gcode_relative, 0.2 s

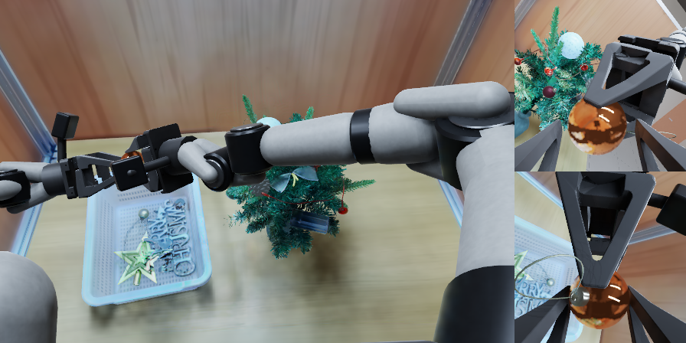R 426 178 362, 30 80 -52, 64 24 73, 45. L 421 192 357, 12 -99 10, -72 -2 70, 61. Camera -17 -12 882, 63 -3 -78, -3 -100 1

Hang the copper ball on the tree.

T1 G91 G1 X-1.6 Y-3.6 Z1.9 A0.3 B-0.1 C0.1 S36.6
T2 G91 G1 X-2.3 Y9.9 Z-6.9 A1.4 B-1.4 C-1.2 S62.3
